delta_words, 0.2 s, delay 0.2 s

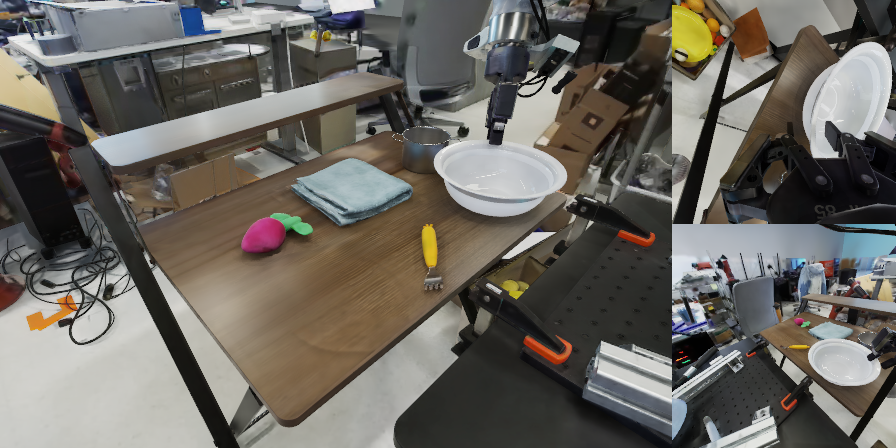R 294 310 704, -15 86 -50, -22 -52 -83, 45. Camera 381, -1 58 82, 100 2 0

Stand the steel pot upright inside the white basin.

R left 37 up 38 away 14 tipaway 13 cw 2 tipright 5 close 10
